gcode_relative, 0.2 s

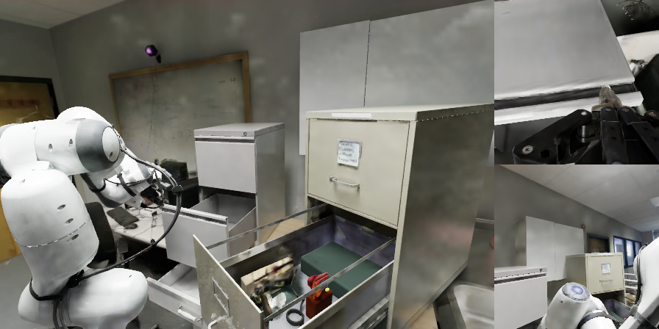R 464 355 376, 54 15 -83, -6 99 14, 0. Camera -171 -547 806, 81 53 -24, 54 -84 -4

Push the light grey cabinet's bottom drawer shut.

G91 G1 X4.7 Y0.4 Z-36.9 A0.0 B0.0 C0.0 S0.5
